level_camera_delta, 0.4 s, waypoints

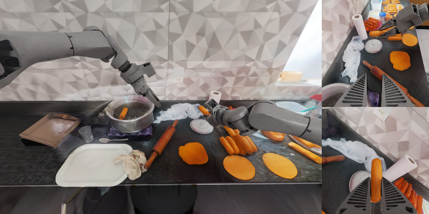R 278 463 629, 0 54 84, 78 -53 34, 28. L -18 358 597, 53 82 19, 19 10 -98, 38. Base. Camera 620, 0 55 84, 100 0 0

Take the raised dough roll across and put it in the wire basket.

R419479482530468470498 L523490481502520500502 B499500500
